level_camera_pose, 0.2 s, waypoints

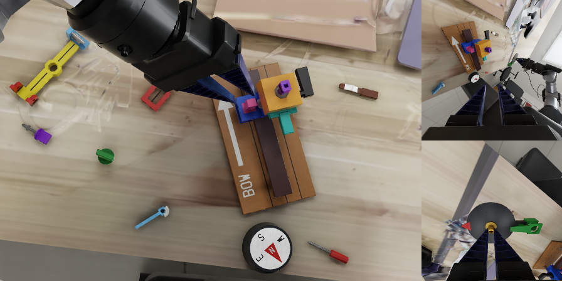R 630 740 30, -4 100 -2, -91 -4 -42, 14. L 107 601 161, 71 67 -20, 70 -70 14, 29. Camera 847, 12 98 16, 99 -12 0
R657685258496600498409496458014 L527650290571567480570430514029

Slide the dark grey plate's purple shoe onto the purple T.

R645682260496600497418495443000
